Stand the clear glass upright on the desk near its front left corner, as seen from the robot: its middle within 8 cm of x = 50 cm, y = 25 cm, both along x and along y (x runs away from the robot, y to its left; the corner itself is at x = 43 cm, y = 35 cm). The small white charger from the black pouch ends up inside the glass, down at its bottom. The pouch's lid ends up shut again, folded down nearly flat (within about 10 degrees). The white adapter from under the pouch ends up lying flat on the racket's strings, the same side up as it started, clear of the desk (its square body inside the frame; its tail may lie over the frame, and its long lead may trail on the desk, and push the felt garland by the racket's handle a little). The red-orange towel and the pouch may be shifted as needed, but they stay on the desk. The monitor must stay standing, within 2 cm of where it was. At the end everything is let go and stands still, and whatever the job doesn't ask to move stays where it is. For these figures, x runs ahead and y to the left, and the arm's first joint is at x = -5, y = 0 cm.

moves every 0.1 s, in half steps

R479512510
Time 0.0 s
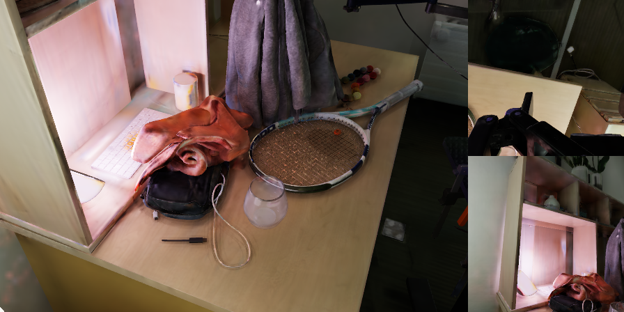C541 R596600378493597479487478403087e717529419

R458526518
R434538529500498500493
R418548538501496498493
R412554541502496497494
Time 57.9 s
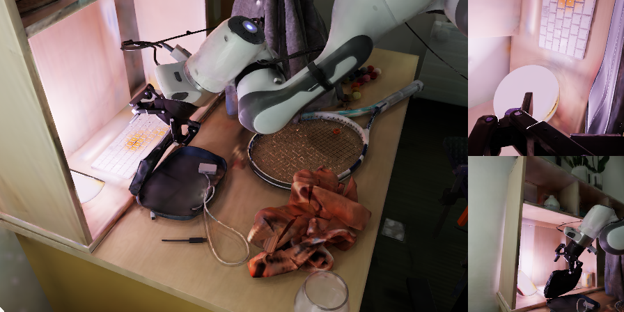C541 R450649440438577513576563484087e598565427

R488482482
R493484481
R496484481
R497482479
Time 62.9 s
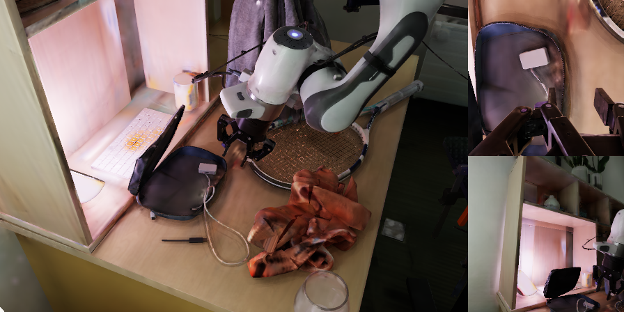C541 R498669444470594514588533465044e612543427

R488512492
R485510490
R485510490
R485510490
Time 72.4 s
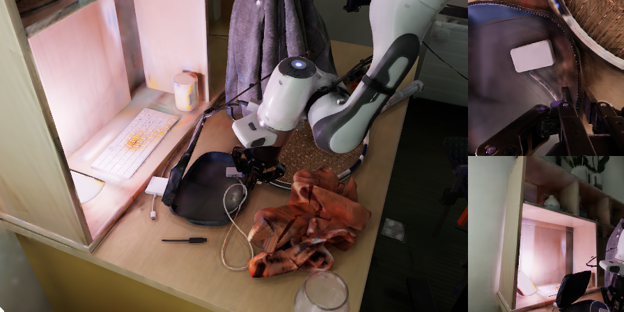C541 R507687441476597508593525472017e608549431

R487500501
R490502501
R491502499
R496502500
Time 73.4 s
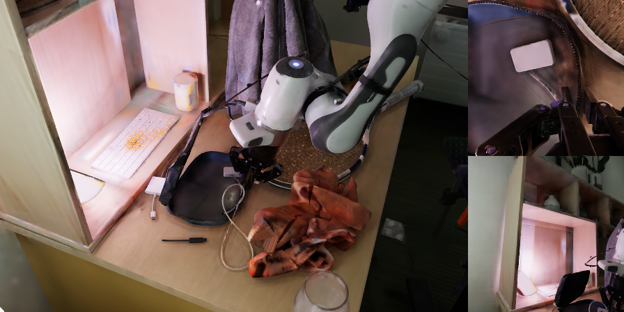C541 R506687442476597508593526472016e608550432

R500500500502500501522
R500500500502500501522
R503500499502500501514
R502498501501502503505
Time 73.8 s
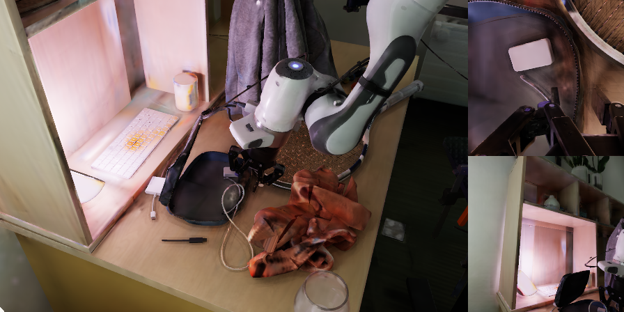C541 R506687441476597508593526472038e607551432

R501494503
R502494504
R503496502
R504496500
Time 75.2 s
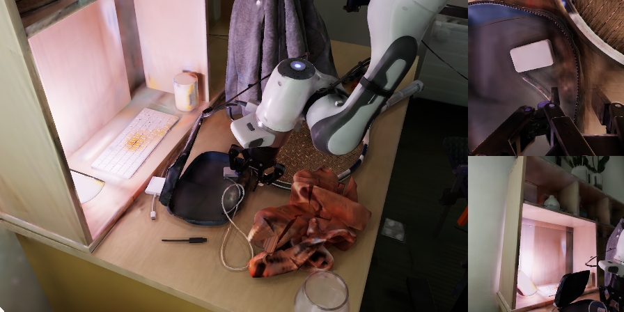C541 R506687441474596509592527471038e608550431

hold
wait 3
R506478499
R512454496
R517434496498502499500
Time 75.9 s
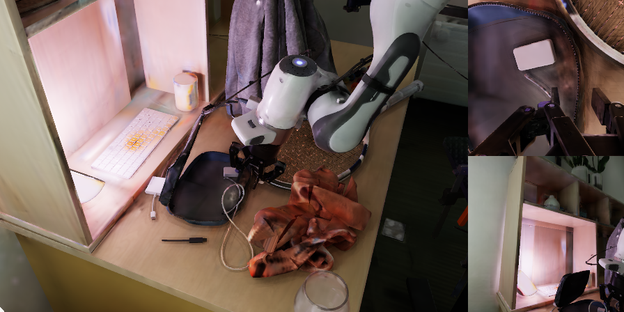C541 R506684442474596509592528472038e609548431

R522422495497504498500
R522438500489520498500
R519456503483534501500
R513478509477542502500
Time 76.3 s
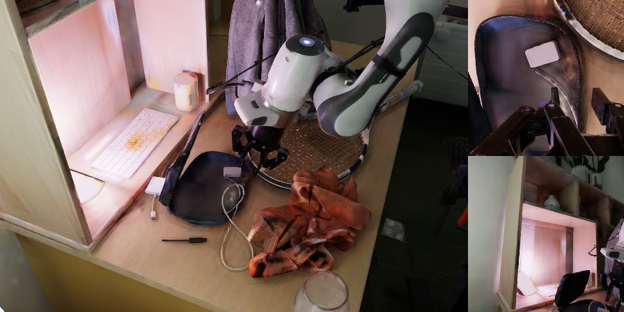C541 R507674443472596508588529462038e614542431

R508494510476546504500
R501500510475548505500
R495500508474548507500
R491498506473548509500
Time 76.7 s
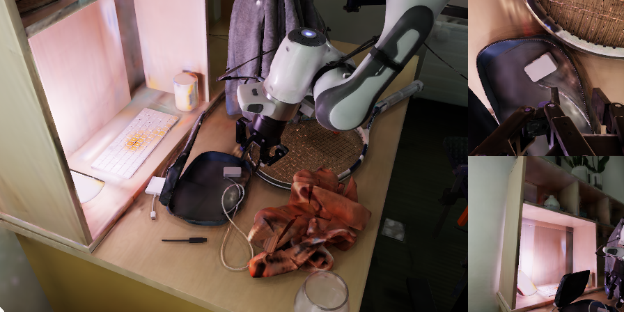C541 R508673445471596505575526439038e615542432

R490496508472548510500
R489498510474548512500
R489498510474548512500
R489498510475548510500
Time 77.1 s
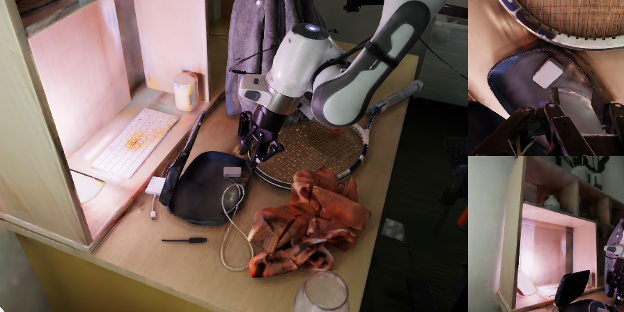C541 R507672448467594502556521420038e616542434

R487498509475548510500
R486498510474548512500
R486500510474548512500
R490502505480534509500
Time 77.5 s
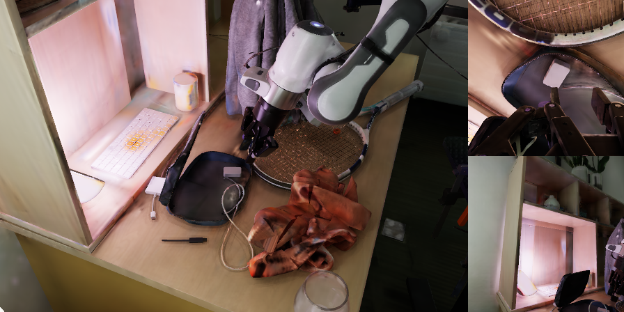C541 R506671451462593501534514407038e616541435

R490504505481534507500
R487504506478538508500
R489504502481530507500
R488504504481532507500
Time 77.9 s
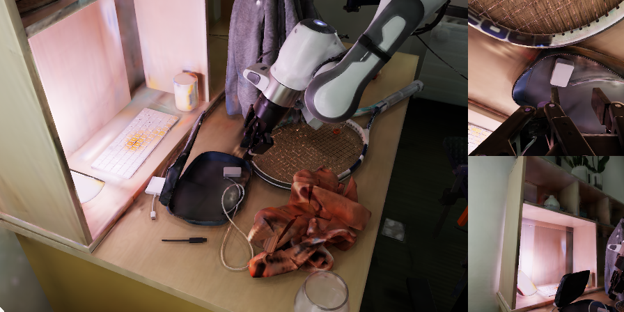C541 R505670452460592500517508402038e616541435

R486504507480536509500
R488506504484526506500
R490508501490516505500
R491510496493508503500
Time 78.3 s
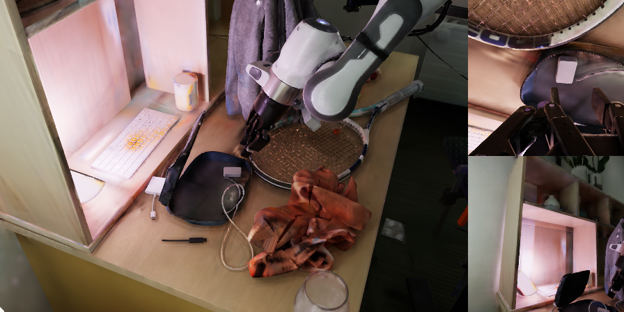C541 R504670454457591500505503400038e616541435

R492510495493504503500
R492512495494502501500
R492512495
R492510497
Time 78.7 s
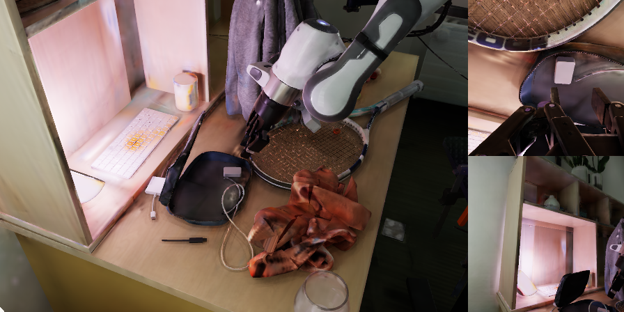C541 R505670453457590500503501400038e616542436

R491508499
R492504502
R491502503
R491500503
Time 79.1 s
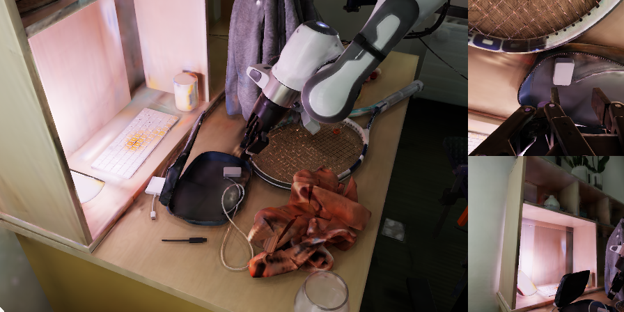C541 R504671453457590499503500400038e616543437

R493500503
hold
hold
hold
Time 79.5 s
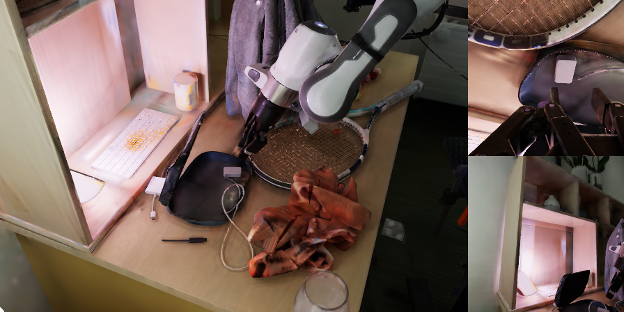C541 R503671453457590499504500400038e615544437

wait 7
R492518502500502500500
R481538504
R472554506500504500500
R469560508
R471550508
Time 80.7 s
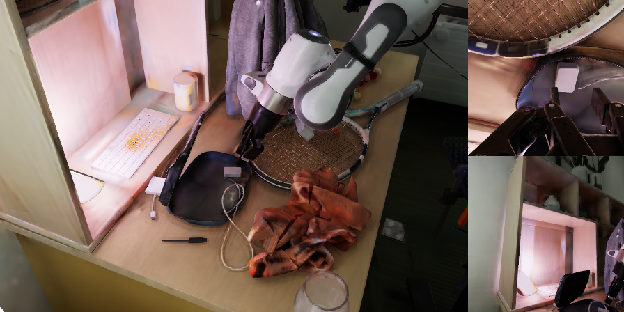C541 R502677453458591498503499400038e612547438

R474542507502504504500
R476534508504504505500
R480528506505504503500
R482518505505504503500
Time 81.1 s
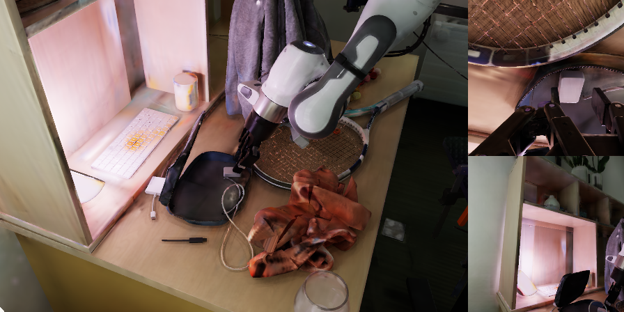C541 R500683454458591498503499400038e609552439

R484516506505504503500
R488520507
R488522507
R490522508
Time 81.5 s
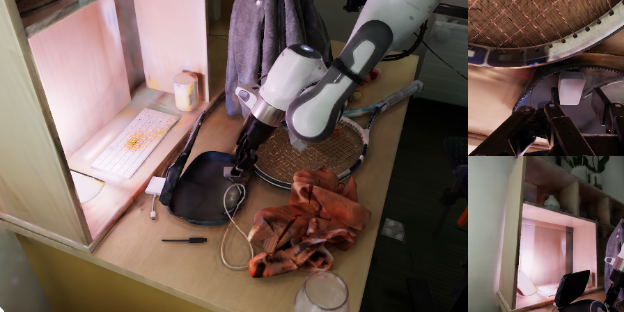C541 R498685453458591498503499400038e607554439

R490522508
R492516509
R495512508
R495508508
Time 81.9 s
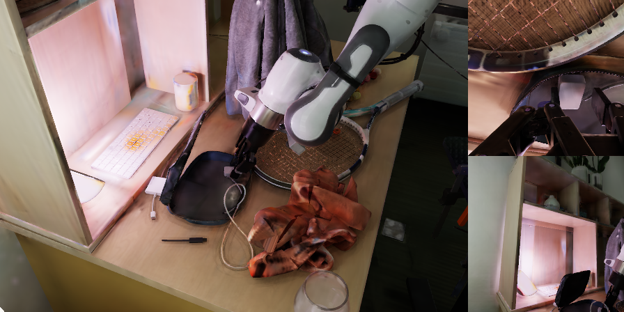C541 R498687453458591498503499400038e606555439

R495504508
R496504509
R496504509
R496504507
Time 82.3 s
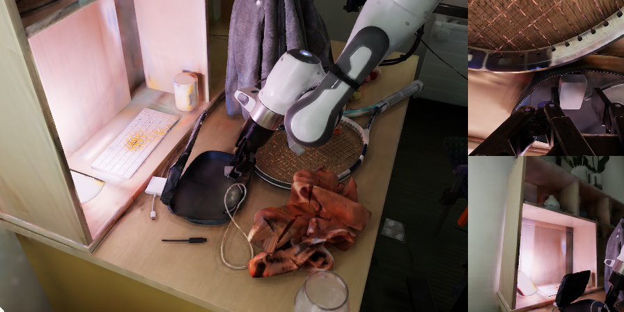C541 R498687454457590499502500400038e606556438

R498502503
hold
hold
hold
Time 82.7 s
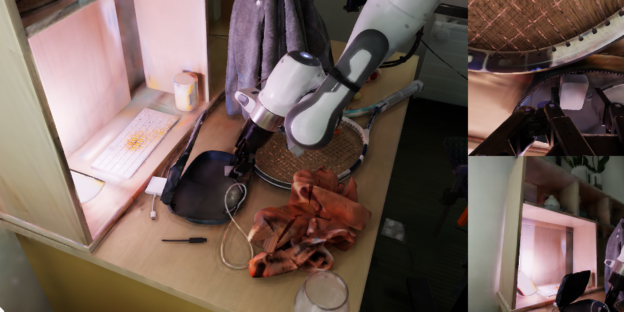C541 R497688454457590500501501400038e605556438

hold
R500500500500498500462
R500500500500498500462
R500500500500498500465
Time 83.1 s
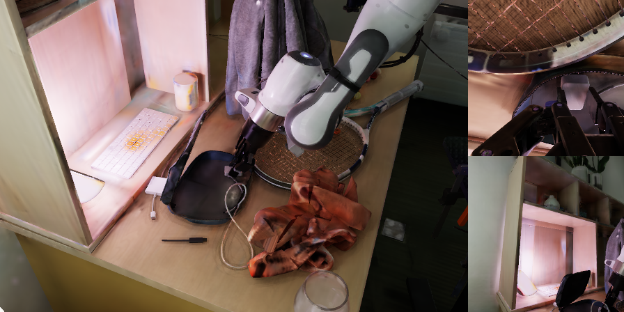C541 R498688454457590500500501400024e605556438

R500498500500498500474
R500498500500498500479
R500498500500498500479
R500498500498500499479
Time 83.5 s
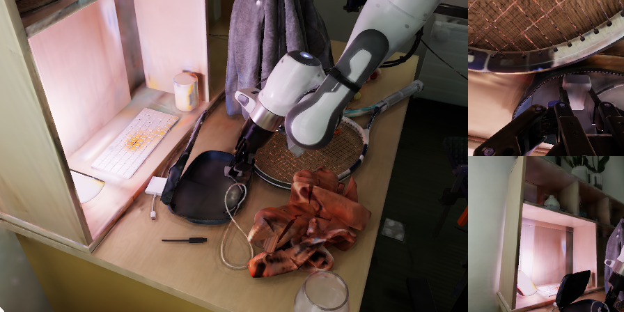C541 R497688455457590500501501400022e605556438

hold
hold
R500500496
R499500494
R500500496
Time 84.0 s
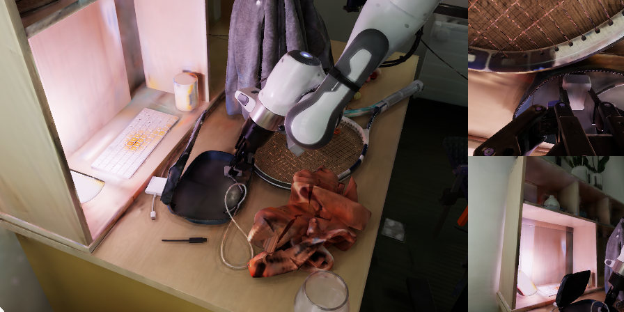C541 R497687455456590500501501400022e605556438

hold
hold
hold
hold
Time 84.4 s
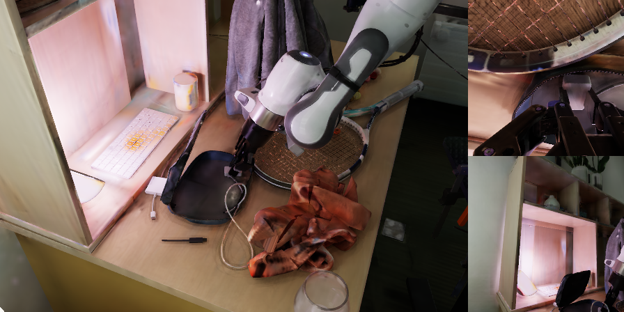C541 R497688455457590500501500400022e606556438

hold
hold
R506476499
R508452498
R515428495
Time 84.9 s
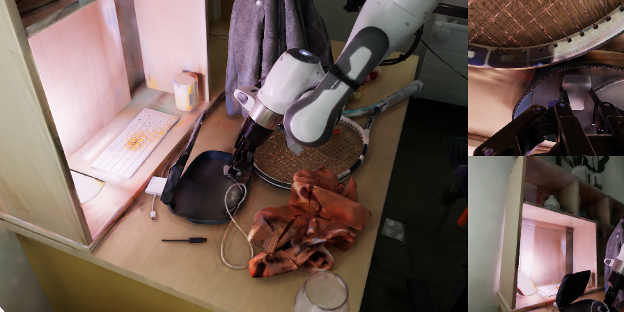C541 R497686455456590500501500400022e606555438

R525410490
R539394473
R554386454
R565378432
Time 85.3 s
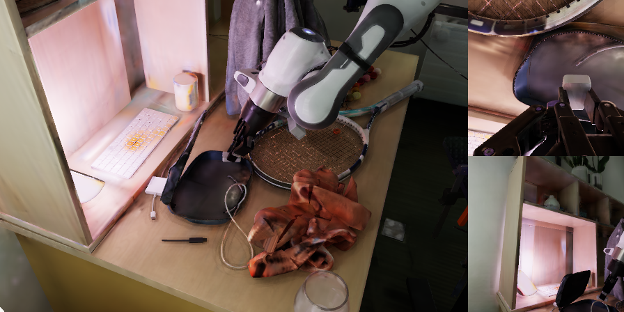C541 R497674453456590499501500400022e611548436

R572372418
R581380404
R585388398502500497490
R584416402505490492490
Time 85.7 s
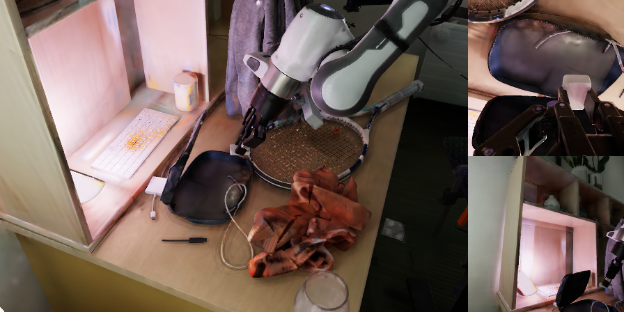C541 R502655436456590498503499400022e622534426

R581442407508482488490
R575462420509478487490
R568480425509476487490
R563490424509474487490
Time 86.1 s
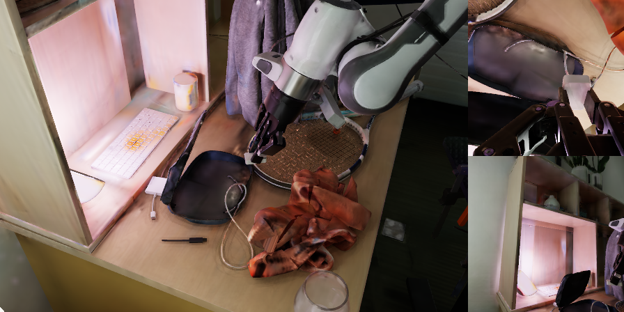C541 R510650422462593496515502401022e630528421

R559496419510474485490
R547496442507480490490
R545494438507480490490
R547494435507478490490
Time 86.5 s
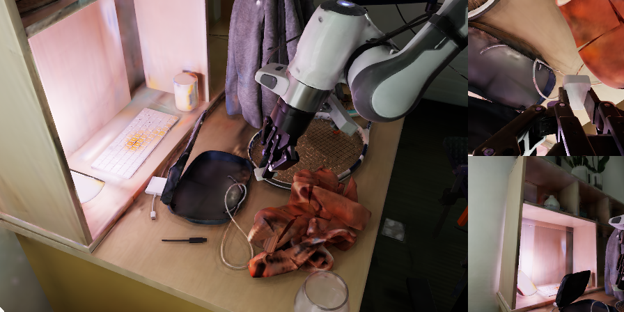C541 R514650412468595495525503403022e631527418

R551494421508474488490
R543494437505480492490
R542492434507478490490
R543494433507476490490
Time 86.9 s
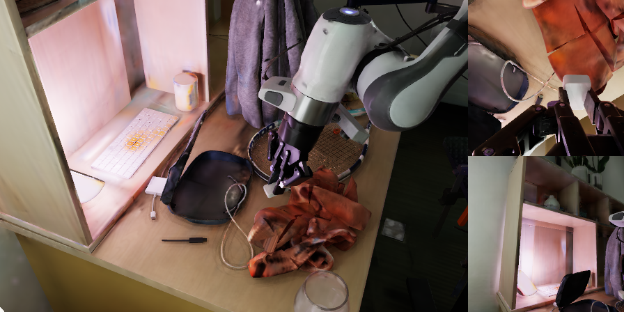C541 R519651400475597494537504407022e633527415

R545494422508472488490
R536492440505478492490
R534492436507476490490
R533492433507474490490
